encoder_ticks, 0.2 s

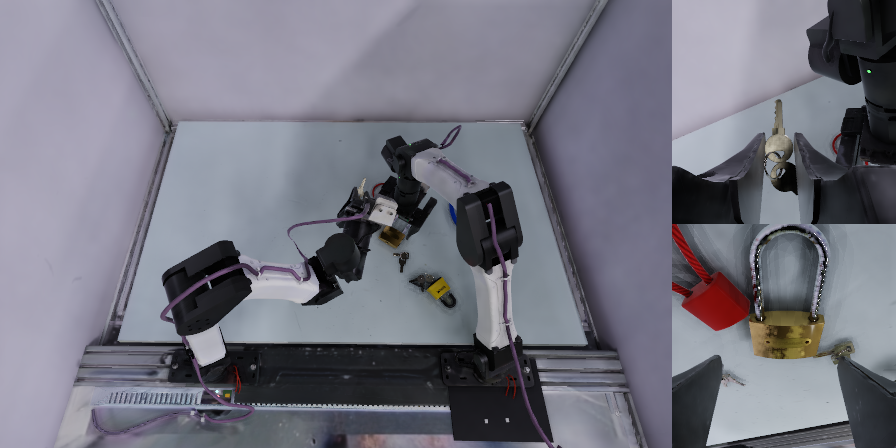R joints 25 125 101 -67 0 57, 352 -116 46, 0 -1 -100, -55 -84 1, 85. L joints -63 99 48 65 -50 32, 319 -19 240, 96 -21 16, -15 -93 -35, 19. Camera -186 26 966, 51 1 -86, 1 -100 0
2328,3472,3195,1289,2052,2701,85,1326,3179,2596,2788,1475,2410,19

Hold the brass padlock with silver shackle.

2325,3476,3197,1280,2047,2702,86,1326,3179,2596,2788,1475,2410,0
